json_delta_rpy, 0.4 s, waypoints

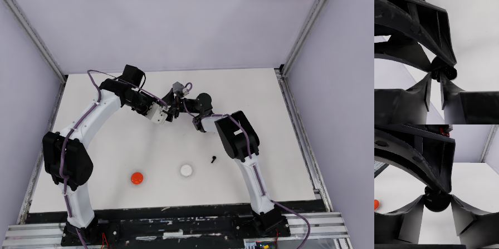R 443 74 147, -3 98 18, 100 3 1, 49. L 447 89 161, 21 -50 -84, -71 51 -48, 15. Camera -83 -31 918, 50 -2 -86, -4 -100 0

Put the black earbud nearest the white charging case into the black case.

{"right": {"position": {"x": 1.6, "y": 0.2, "z": 2.2}, "rotation": {"roll": 0.3, "pitch": -0.6, "yaw": -0.2}, "grip": 0.09}, "left": {"position": {"x": 1.6, "y": -0.6, "z": 1.9}, "rotation": {"roll": -0.9, "pitch": 0.5, "yaw": 0.0}, "grip": 0.00}}
